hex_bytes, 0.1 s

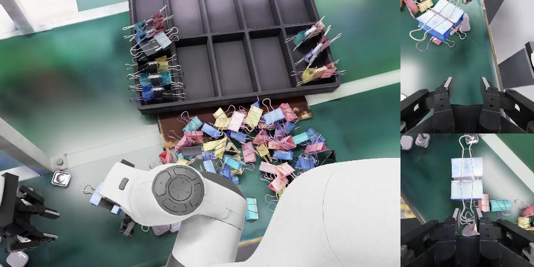R -146 778 139, -36 93 9, 38 5 92, 23. L -326 786 101, 55 83 -9, 15 -20 -97, 40. Camera 936, 0 93 37, 100 0 0

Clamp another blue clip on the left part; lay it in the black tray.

7EB8BA7F17E37F184FFF683C8028278167D6778873
